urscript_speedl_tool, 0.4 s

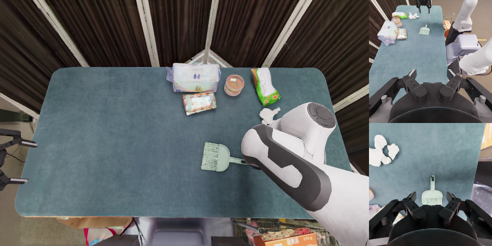R 248 720 173, -17 99 -2, -16 -4 -99, 85. L -412 531 97, 56 83 0, 1 0 -100, 85. Camera 850, 0 93 37, 100 0 0

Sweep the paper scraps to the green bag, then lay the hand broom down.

speedl(in_tool([-0.001, -0.001, -0.026, 0.01, 0.14, -0.01]), a=5) # right
rq_move(0) # right
speedl(in_tool([0.000, 0.000, 0.000, 0.00, 0.00, 0.00]), a=5) # left
rq_move(0) # left
